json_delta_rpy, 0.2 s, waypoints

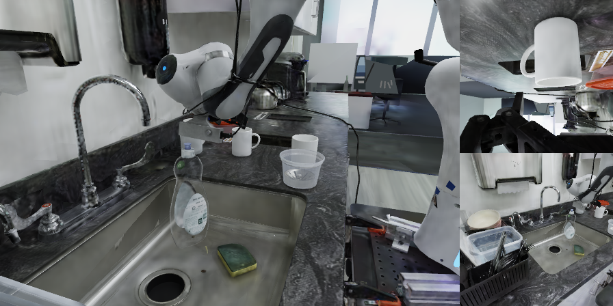R 567 -223 264, -17 -83 -53, 98 -21 2, 83. Camera 263 647 487, 32 -89 -33, -94 -34 0

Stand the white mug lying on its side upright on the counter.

{"arm": {"position": {"x": 2.1, "y": 1.8, "z": 0.8}, "rotation": {"roll": 0.5, "pitch": 1.1, "yaw": -0.4}, "grip": 1.00}}
